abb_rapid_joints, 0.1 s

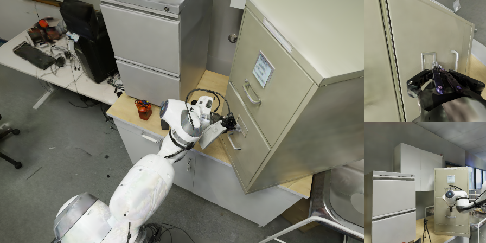R joints 97 -25 -101 -110 -96 128 4, 690 -278 323, 53 -68 -50, -32 39 -86, 0. Camera 110 -346 1106, 51 30 -81, 50 -87 -1
MoveAbsJ [96.5,-25.2,-101.3,-110.0,-95.6,127.8,4.4], vmax, fine, tool0;
g_MoveTo 0.0;

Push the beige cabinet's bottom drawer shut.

MoveAbsJ [98.7,-27.9,-103.2,-106.3,-96.4,128.2,1.2], vmax, fine, tool0;
